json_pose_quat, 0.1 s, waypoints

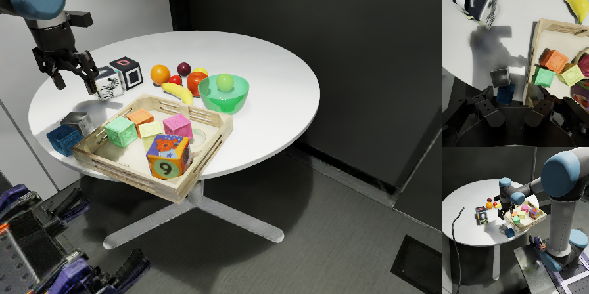R 421 257 147, 1 0 -100, 41 -91 0, 85. Camera 216 -410 482, 55 51 -67, 67 -74 -2
{"arm": {"position": [0.421, 0.257, 0.147], "rotation": [0.000, 0.977, 0.212, 0.007], "gripper": 0.085}}

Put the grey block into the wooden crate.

{"arm": {"position": [0.396, 0.301, 0.101], "rotation": [0.000, 0.955, 0.296, 0.001]}}
